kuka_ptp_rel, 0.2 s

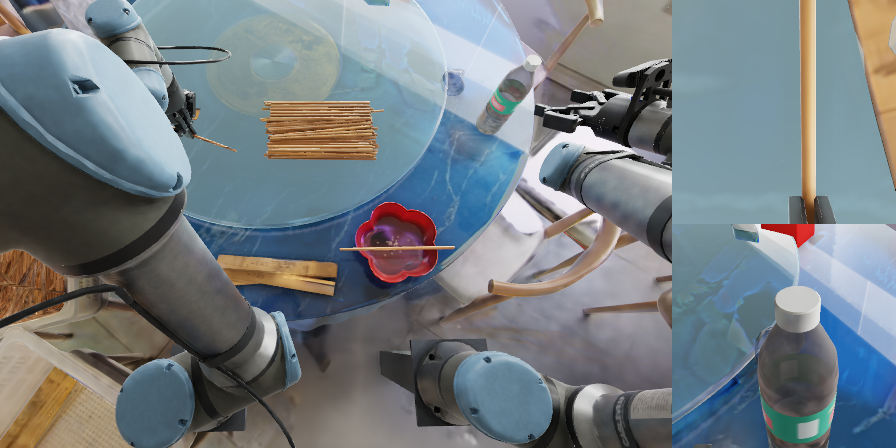R joints -114 -102 -126 0 126 -32, 533 -464 199, 75 31 -58, 38 -93 -1, 87. L joints -68 -113 -106 -53 90 -45, 575 342 44, 0 0 -100, 92 -39 0, 7. Camera 77 0 753, 34 -2 -94, -2 -100 1

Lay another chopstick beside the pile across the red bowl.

R: GRIP(87.6)
L: PTP_REL {A1 -0.02, A2 1.16, A3 0.48, A4 -1.75, A5 0.00, A6 0.07}
L: GRIP(0.0)
